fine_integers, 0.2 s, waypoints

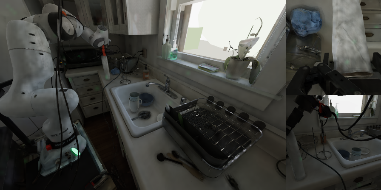R 550 588 255, 16 62 -77, -97 26 1, 76. Camera 64 -526 501, 58 61 -54, 72 -69 0
55039,58829,25507,-15409,20191,5631,7568

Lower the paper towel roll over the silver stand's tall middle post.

54979,58764,25520,-15458,20075,5654,6528
